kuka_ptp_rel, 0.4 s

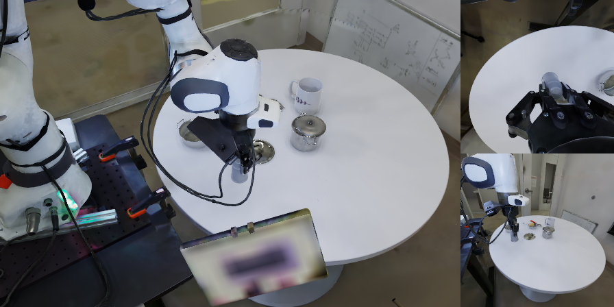R joints -15 16 -5 -150 6 167 -33, 403 -146 126, 1 1 -100, -13 99 1, 38. Camera 64 -667 862, 34 57 -74, 85 -53 -1

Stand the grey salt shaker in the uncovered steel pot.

PTP_REL {A1 5.46, A2 -0.95, A3 0.58, A4 -2.06, A5 -1.06, A6 1.12, A7 7.02}
GRIP(0.0)
